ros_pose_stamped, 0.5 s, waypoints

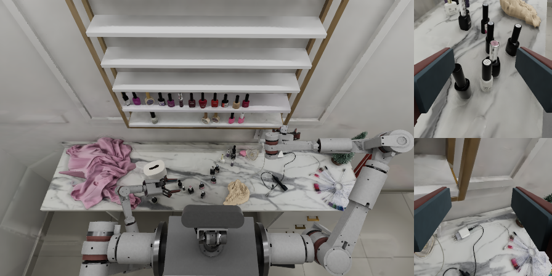R 527 -379 466, 72 -49 -49, -39 -87 30, 59. L 377 181 127, 29 -81 -51, -94 -34 0, 59. Camera -114 18 1359, 55 0 -83, 0 -100 1
right_pose: {position: {x: 0.5273, y: -0.3786, z: 0.4657}, orientation: {x: 0.857, y: -0.106, z: 0.449, w: 0.229}}
right_gripper: {position: 0.0594}
left_pose: {position: {x: 0.3770, y: 0.1811, z: 0.1269}, orientation: {x: 0.713, y: -0.499, z: 0.404, w: 0.282}}
left_gripper: {position: 0.0595}

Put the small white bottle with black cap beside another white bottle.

right_pose: {position: {x: 0.5273, y: -0.3787, z: 0.4658}, orientation: {x: 0.857, y: -0.107, z: 0.449, w: 0.229}}
right_gripper: {position: 0.0596}
left_pose: {position: {x: 0.3822, y: 0.1544, z: 0.0801}, orientation: {x: 0.708, y: -0.499, z: 0.411, w: 0.285}}
left_gripper: {position: 0.0283}
